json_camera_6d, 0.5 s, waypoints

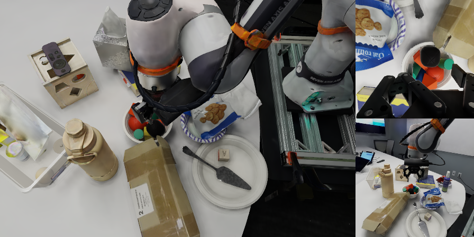R -48 -15 697, -2 46 89, -74 59 -32, 68. Camera 776, 1 -46 -89
{"arm": {"position": [-0.048, -0.015, 0.697], "rotation": [0.675, 0.659, -0.331, -0.737, 0.592, -0.325], "gripper": 0.068}}

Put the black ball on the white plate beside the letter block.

{"arm": {"position": [-0.065, 0.001, 0.729], "rotation": [0.648, 0.681, -0.341, -0.762, 0.576, -0.297], "gripper": 0.068}}
